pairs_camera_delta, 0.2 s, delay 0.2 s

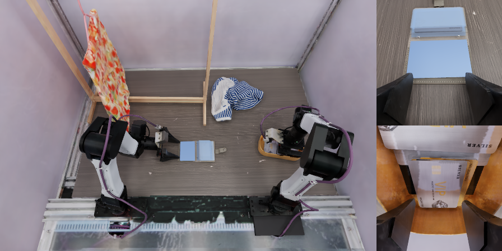R 465 107 1017, 2 50 87, 18 -85 49, 63. L -49 104 1024, 98 9 15, 0 87 -50, 71. Camera 968, -2 -50 -87

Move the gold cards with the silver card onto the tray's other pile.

R: position x=+1 y=-3 z=+0 rotation rx=-0.1 ry=+0.0 rz=+0.0 grip=-3 | L: position x=+0 y=+0 z=+0 rotation rx=-0.2 ry=+0.0 rz=+0.0 grip=-1
